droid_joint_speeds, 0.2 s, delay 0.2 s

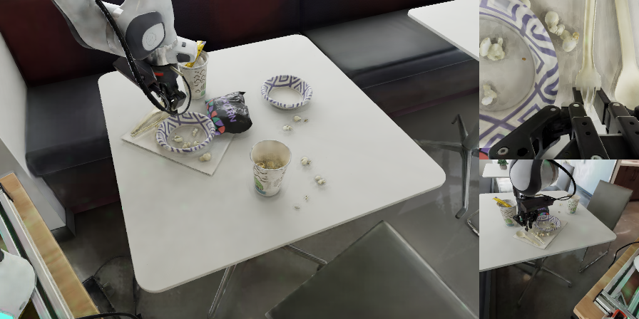R joints 25 32 -1 -122 1 154 20, 518 228 25, -1 0 -100, -4 100 0, 19. Camera 185 -433 637, 44 49 -75, 75 -66 0

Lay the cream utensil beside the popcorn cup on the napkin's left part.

[0.02, 0.00, -0.02, -0.01, 0.03, 0.01, -0.02, 0.62]
